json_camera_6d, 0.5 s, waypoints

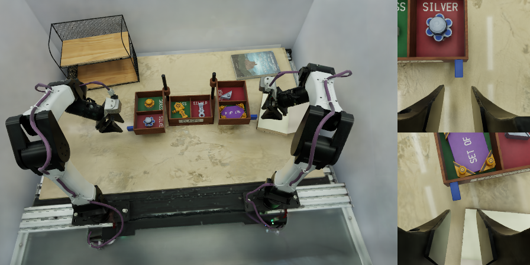R 241 -77 881, -73 19 65, 16 -89 44, 37. L -300 -29 912, 77 25 58, 7 88 -48, 38. Camera 902, -1 -47 -88
{"right": {"position": [0.241, -0.077, 0.881], "rotation": [-0.663, -0.423, -0.617, 0.160, -0.886, 0.436], "gripper": 0.037}, "left": {"position": [-0.300, -0.029, 0.912], "rotation": [0.631, -0.411, -0.658, 0.072, 0.875, -0.478], "gripper": 0.038}}

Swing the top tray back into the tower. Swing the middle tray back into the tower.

{"right": {"position": [0.237, -0.072, 0.875], "rotation": [-0.638, -0.464, -0.614, 0.171, -0.864, 0.474], "gripper": 0.037}, "left": {"position": [-0.300, -0.029, 0.911], "rotation": [0.630, -0.412, -0.659, 0.072, 0.875, -0.479], "gripper": 0.038}}
